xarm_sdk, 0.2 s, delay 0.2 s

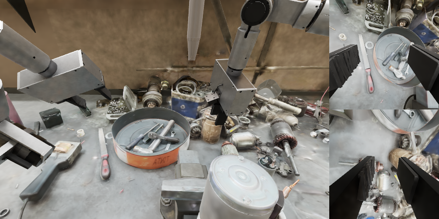R 633 -175 175, 27 -1 -96, 96 9 27, 34. L 633 204 239, 67 -16 -72, 11 -95 31, 72. Base. Camera 207 4 441, 87 -2 -49, -2 -100 1
right.set_servo_cartesian([633.0, -175.1, 175.4, 164.3, 1.9, 95.1])
right.set_gripper_position(401)
left.set_servo_cartesian([633.2, 204.2, 238.6, 157.0, -38.2, 21.1])
left.set_gripper_position(849)
base.move(0.0, 0.0, 0.0)

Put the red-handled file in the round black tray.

right.set_servo_cartesian([632.9, -175.2, 175.4, 164.4, 1.9, 95.1])
right.set_gripper_position(381)
left.set_servo_cartesian([603.6, 194.3, 171.9, 164.0, -26.6, 21.7])
